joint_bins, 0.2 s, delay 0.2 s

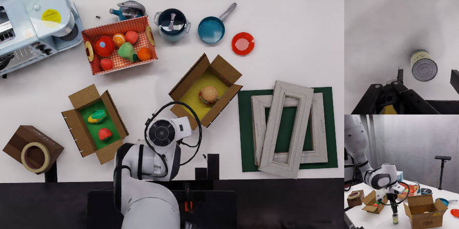R joints 11 11 -11 -150 5 161 27, 436 -10 97, 1 -1 -100, 51 86 0, 70. Camera 441 -23 1165, 6 -2 -100, 0 -100 2

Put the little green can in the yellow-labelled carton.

125 134 131 129 130 133 127 201
